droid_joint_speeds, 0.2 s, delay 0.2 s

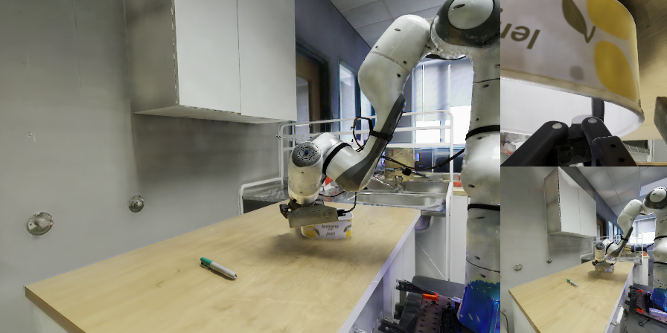R joints -11 -3 19 -147 -78 134 123, 498 -61 56, 38 -66 -64, 81 57 -11, 42. Camera 69 810 295, 59 -81 -6, -81 -58 -4

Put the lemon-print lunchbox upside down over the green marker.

[0.01, -0.01, 0.00, 0.00, 0.01, 0.00, 0.00, 0.53]
